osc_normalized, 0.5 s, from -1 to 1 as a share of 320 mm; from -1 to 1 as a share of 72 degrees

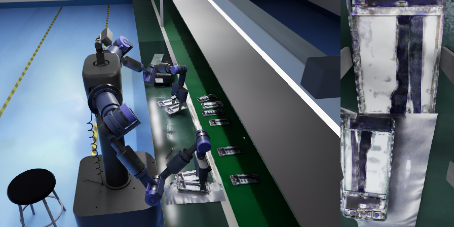R 418 -480 102, 3 -1 -100, 0 -100 1, 90. L 421 323 50, -17 -5 -98, -44 90 3, 77. Camera 110 -1553 1289, 12 82 -56, 99 -14 0

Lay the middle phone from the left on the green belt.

[0.000, 0.000, 0.000, 0.000, 0.000, 0.000, -0.99, 0.004, -0.002, 0.011, 0.115, 0.031, 0.699, -0.45]
